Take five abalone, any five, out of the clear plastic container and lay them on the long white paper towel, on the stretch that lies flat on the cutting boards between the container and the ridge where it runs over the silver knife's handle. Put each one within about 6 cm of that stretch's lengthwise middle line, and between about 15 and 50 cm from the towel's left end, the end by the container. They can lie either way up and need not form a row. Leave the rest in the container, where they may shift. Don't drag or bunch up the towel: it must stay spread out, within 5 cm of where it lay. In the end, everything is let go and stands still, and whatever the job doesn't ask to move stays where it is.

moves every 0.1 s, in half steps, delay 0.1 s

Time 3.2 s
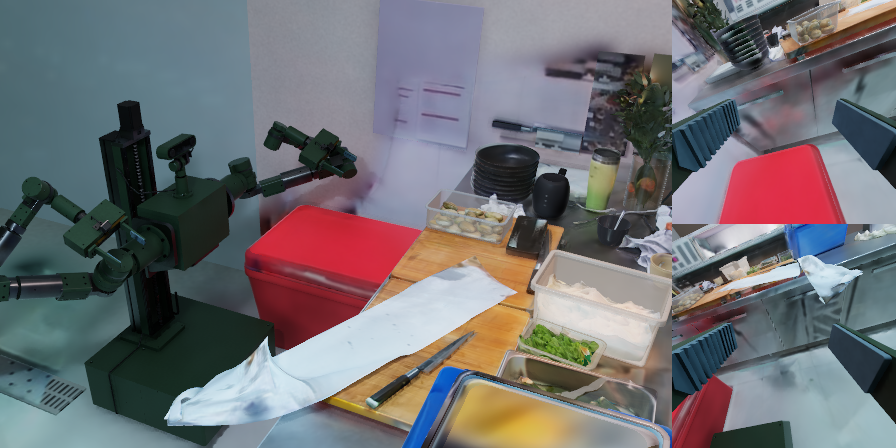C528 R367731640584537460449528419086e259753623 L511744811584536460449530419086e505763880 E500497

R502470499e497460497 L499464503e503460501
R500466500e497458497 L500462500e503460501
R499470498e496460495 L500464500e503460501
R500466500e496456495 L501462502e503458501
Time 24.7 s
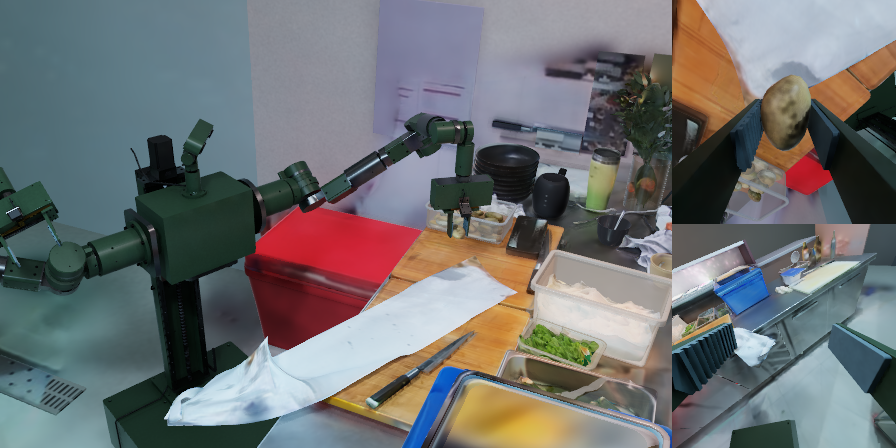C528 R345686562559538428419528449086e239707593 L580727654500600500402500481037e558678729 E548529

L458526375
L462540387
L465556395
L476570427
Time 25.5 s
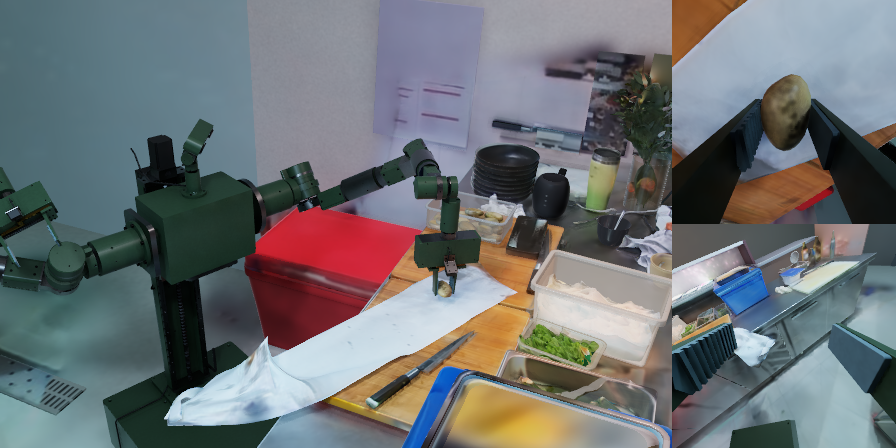C528 R345686562558538428419528449086e239707593 L568749619500600500402500482037e556685699 E548529

L500528500
L500514500
hold
hold
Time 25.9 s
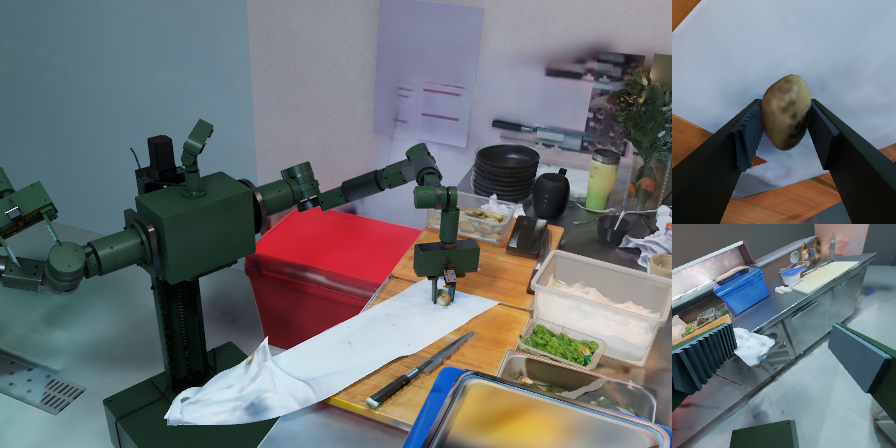C528 R345686562558538428419528449086e239707593 L568754619500600500402500482037e558689700 E548529

hold
L500500500498500500516
L500500500498500500516
L500500500500500500506
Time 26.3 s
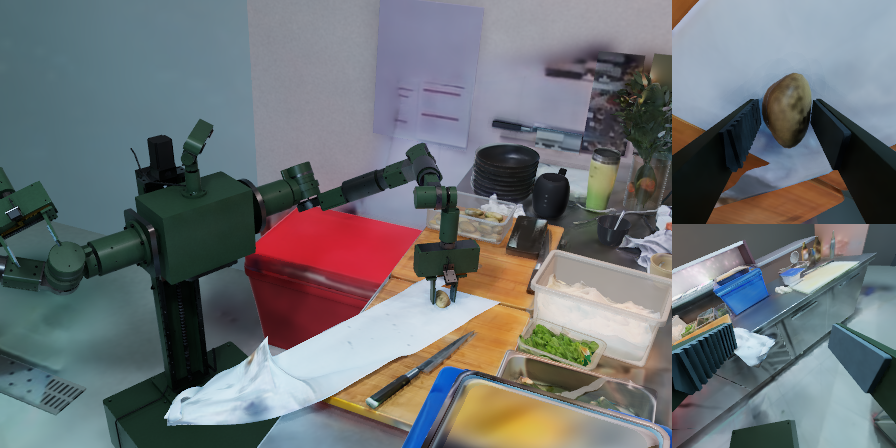C528 R345686562558538428419528449086e239707593 L568754619500600500402500482049e558689700 E548529

hold
hold
hold
L500474500
L500450500
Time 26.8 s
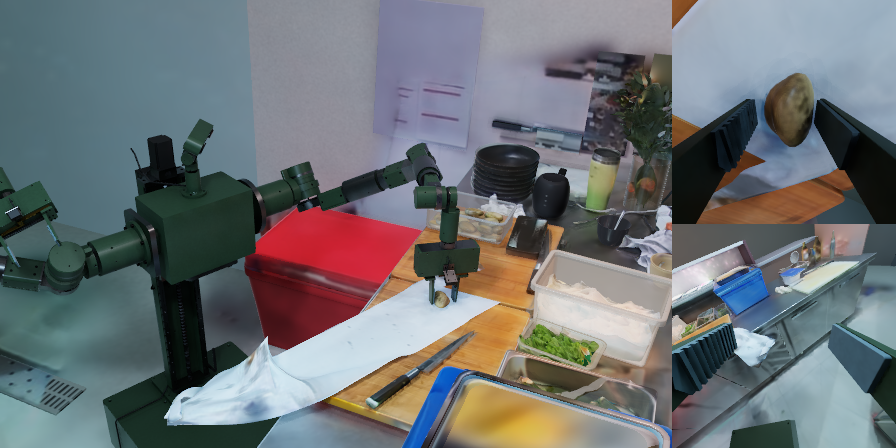C528 R345686562558538428419528449086e239707593 L569753619500600500402500481053e558688700 E548529

L500424508500504500500
L503404514500506500500
L508404548498520498521
L513414582498536498521
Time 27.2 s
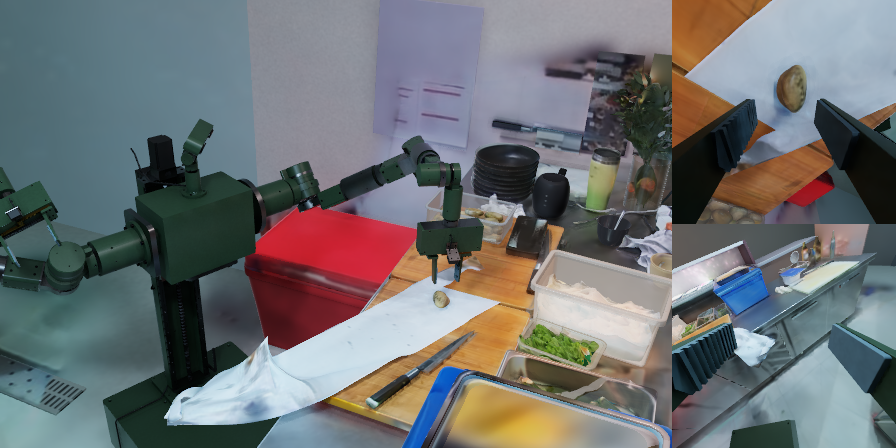C528 R345686562558538428419528449086e239707593 L569737622500600500401500486060e556683702 E548529

L522444609500538500507e531504593
L522470621500538500500e538522607
L523488627500540500500
L523498627500540500500
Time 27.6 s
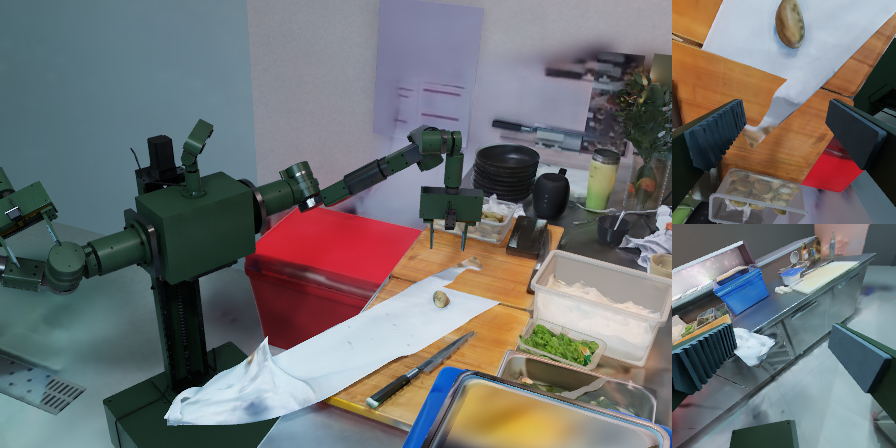C528 R345686562558538428419528449086e239707593 L573727645500600500401500516074e561683721 E548529

L525504627498538500500
L525506629498538502500
L523504629500538502500
L523504627500538500500
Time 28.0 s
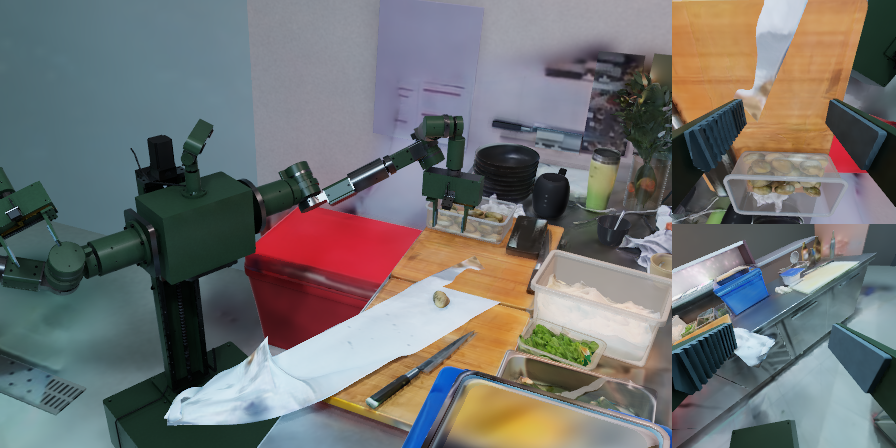C528 R345686562558538428419528449086e239707593 L578728672499600500411500545074e565692744 E548529

L523506627498538500500
L523506627498538500500
L522506623500538500500
L520506615500536500500
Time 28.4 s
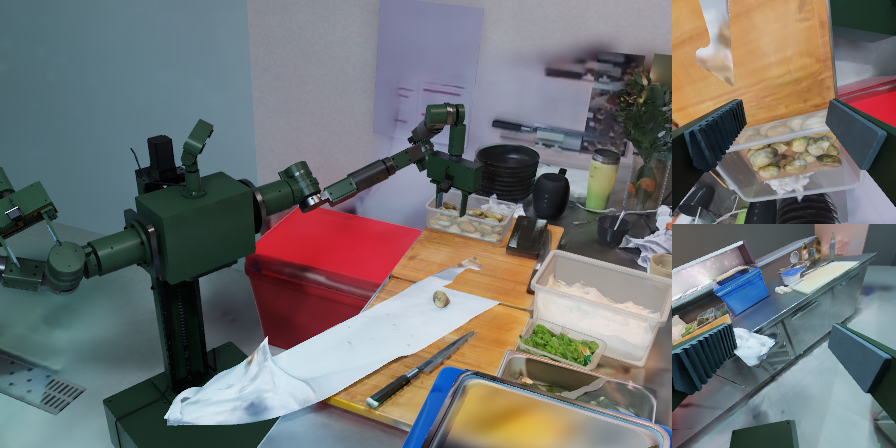C528 R345686562558538428419528449086e239707593 L583729699499600500428500570074e564703764 E548529

L518504603498530500500
L515502590498526500500e482530557
L513504572500518500500e484520545
L510502558500510500500
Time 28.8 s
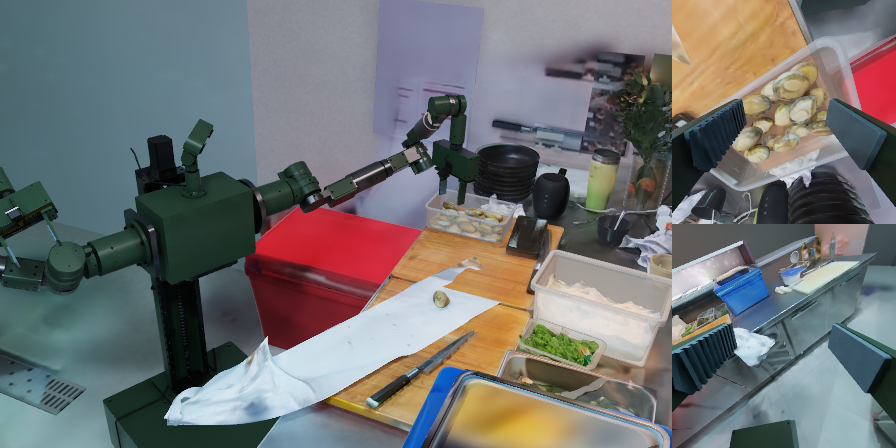C528 R345686562558538428419528449086e239707593 L586730720499600500446500584074e561711776 E548529

L507500542
L505500528
L502500512
hold
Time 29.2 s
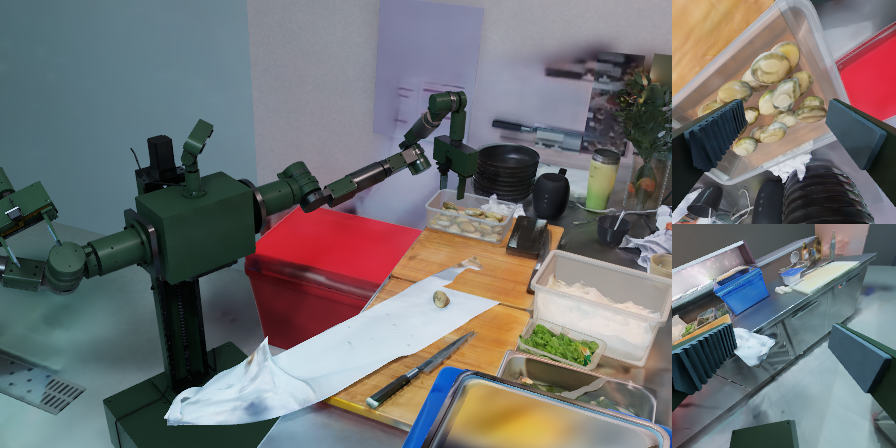C528 R345686562558538428419528449086e239707593 L587731728500600500449500586074e560714781 E548529

hold
hold
L500506500500500500494
L502512500500500500494
L502514500500500500489
